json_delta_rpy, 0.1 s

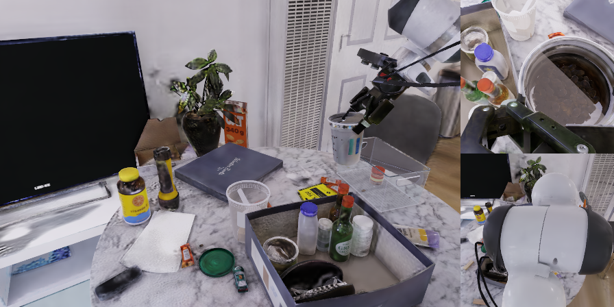R 596 -156 279, 42 46 -78, 70 -71 -4, 87. Camera 261 595 596, 65 -61 -45, -70 -72 -3

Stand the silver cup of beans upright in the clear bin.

{"arm": {"position": {"x": -7.9, "y": -19.6, "z": -0.2}, "rotation": {"roll": 0.4, "pitch": -0.6, "yaw": 1.9}, "grip": 1.00}}
